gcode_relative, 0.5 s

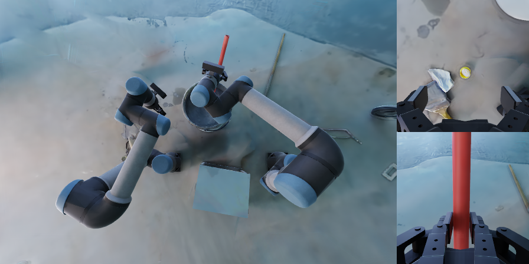R 502 38 401, 75 -30 -59, -37 -93 0, 20. L 326 391 300, -5 4 -100, -68 -73 0, 85. Camera 73 77 1118, 14 9 -99, 0 -100 -9

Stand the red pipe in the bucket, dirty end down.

T1 G91 G1 X0.0 Y0.0 Z-1.5 A0.0 B0.0 C0.0 S45.2
